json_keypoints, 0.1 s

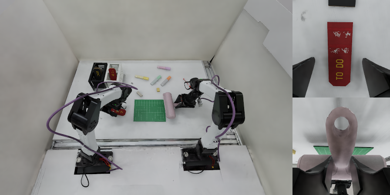R 307 -213 56, -2 34 -94, -100 -3 1, 29. L 305 215 40, 13 57 -81, 97 -25 -2, 88. Camera -110 19 852, 52 -3 -85, -4 -100 0
{"right": {"points": [308.9, -253.5, 168.8, 331.7, -211.9, 55.9, 282.3, -213.2, 56.2]}, "left": {"points": [289.1, 147.0, 137.5, 357.1, 201.8, 39.1, 252.5, 228.3, 40.7]}}

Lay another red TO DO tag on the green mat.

{"right": {"points": [308.8, -253.5, 169.0, 317.2, -212.2, 56.2, 297.2, -212.7, 56.3]}, "left": {"points": [291.1, 148.9, 123.3, 359.1, 203.0, 24.4, 254.3, 230.5, 26.7]}}
